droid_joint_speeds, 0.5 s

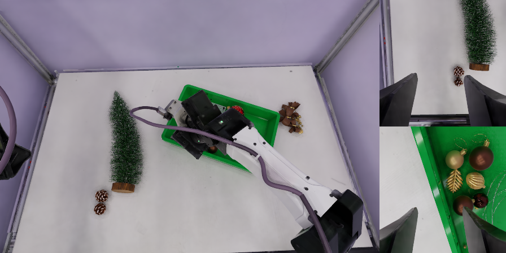R joints 35 118 106 -51 -5 -17, 387 -27 121, 30 33 -89, 79 -61 4, 54. L joints 13 80 111 -77 10 10, 296 349 358, 71 -1 -71, -3 -100 -1, 58. Camera 153 3 758, 41 -2 -91, -4 -100 0

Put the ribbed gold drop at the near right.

[-0.13, 0.11, 0.06, 0.02, -0.06, -0.13, 0.18, 0.00, 0.00, 0.00, 0.00, 0.00, 0.00, 0.33]
